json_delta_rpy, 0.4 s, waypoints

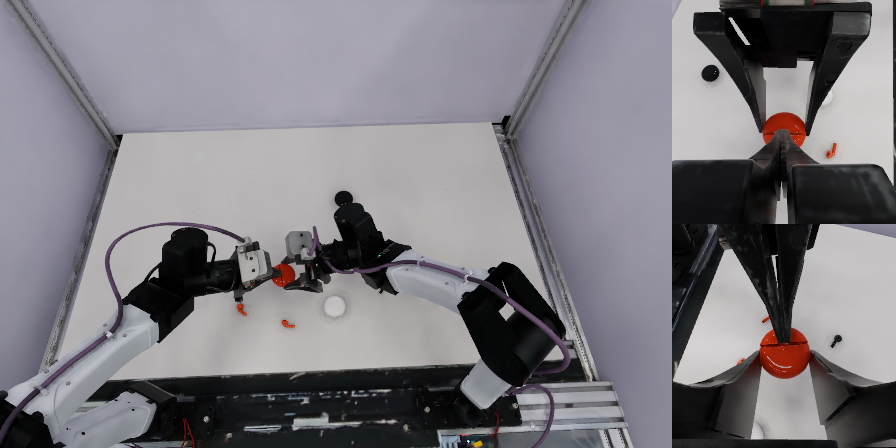R 254 55 143, -7 95 -30, 98 12 15, 49. L 247 74 168, 28 -88 -37, -95 -21 -22, 0. Camera -83 -31 918, 50 -2 -86, -4 -100 0

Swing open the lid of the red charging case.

{"right": {"position": {"x": -0.3, "y": 2.0, "z": 4.2}, "rotation": {"roll": 0.9, "pitch": -0.8, "yaw": 1.0}, "grip": 0.08}, "left": {"position": {"x": -1.7, "y": 11.6, "z": -8.5}, "rotation": {"roll": 1.7, "pitch": 1.4, "yaw": 0.5}}}
